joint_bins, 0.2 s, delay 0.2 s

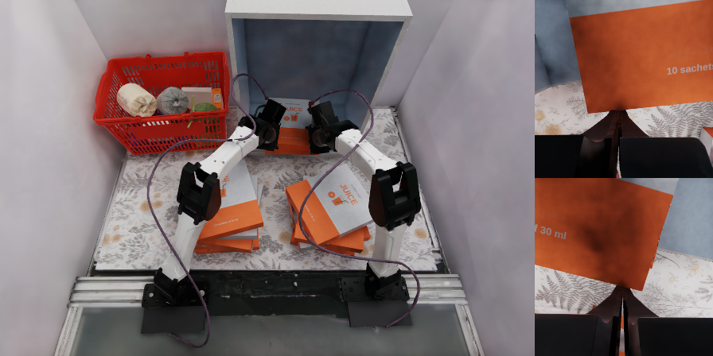R joints 20 113 93 -36 6 10, 456 -155 116, 57 8 -82, 14 -99 0, 0. L joints -35 134 126 -49 -12 -18, 476 9 116, 57 -12 -81, -22 -98 0, 0. Camera -168 29 962, 52 -1 -86, -3 -100 0

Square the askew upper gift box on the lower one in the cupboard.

128 128 128 128 128 128 0 128 128 128 128 128 128 0
